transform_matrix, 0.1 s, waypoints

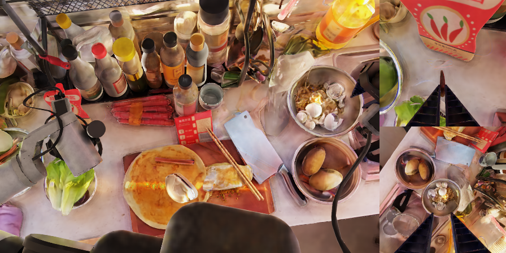R 424 -278 323, -5 19 -98, 50 85 14, 32. L 263 368 64, 16 32 -93, 48 -85 -21, 10. Camera 137 27 1096, 21 4 -98, 18 -98 0
right matrix: -0.863 0.503 -0.047 0.424 0.487 0.853 0.186 -0.278 0.133 0.138 -0.981 0.323; gripper: 0.032
left matrix: 0.859 0.485 0.163 0.263 0.419 -0.850 0.320 0.368 0.294 -0.207 -0.933 0.064; gripper: 0.010

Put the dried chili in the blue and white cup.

right matrix: -0.863 0.503 -0.047 0.424 0.488 0.853 0.186 -0.279 0.134 0.137 -0.981 0.323
left matrix: 0.904 0.389 0.179 0.265 0.319 -0.890 0.327 0.358 0.286 -0.238 -0.928 0.074; gripper: 0.007
